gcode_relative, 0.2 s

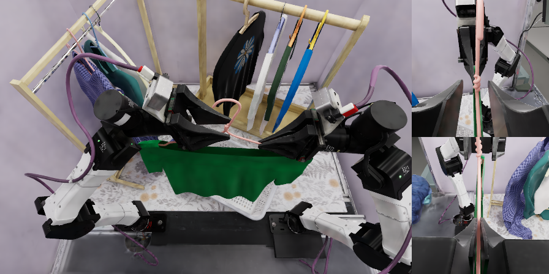R 68 -86 539, 4 100 4, 100 -4 0, 4. L 73 5 592, -9 -96 28, -100 9 -1, 35. Camera -177 31 961, 52 2 -85, 2 -100 -1

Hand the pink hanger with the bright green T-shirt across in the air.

T1 G91 G1 X0.0 Y0.0 Z0.0 A0.0 B0.0 C0.0 S0.0
T2 G91 G1 X-2.3 Y-1.0 Z0.7 A0.0 B-0.2 C-0.1 S34.3
